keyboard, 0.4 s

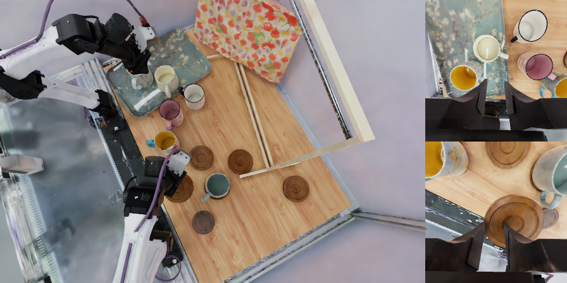R -148 775 36, 19 92 33, 84 3 -54, 36. L -244 688 445, 51 81 28, 47 1 -88, 35. Camera 931, 0 97 23, 100 0 0

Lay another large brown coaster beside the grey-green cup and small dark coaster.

R> a1 f88 s5 k1 q3 x36 L> x1
